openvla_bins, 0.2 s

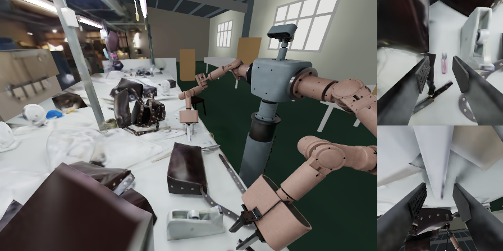R 7 64 1188, 4 99 -11, 100 -3 4, 45. L 144 328 438, -53 79 31, -20 -47 86, 38. Camera 652, -1 -88 -48

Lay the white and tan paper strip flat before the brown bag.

128 129 129 128 128 128 134 128 128 128 128 128 128 120
